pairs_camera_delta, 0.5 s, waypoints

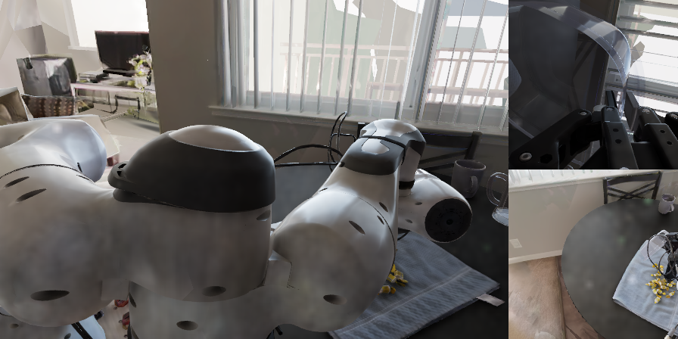R 339 7 819, 16 -19 97, -5 -98 -19, 15. Camera 531, 2 -91 -41

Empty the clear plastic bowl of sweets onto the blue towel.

position x=-102 y=-27 z=+25 rotation rx=-28.9 ry=-4.6 rz=-10.5 grip=-15
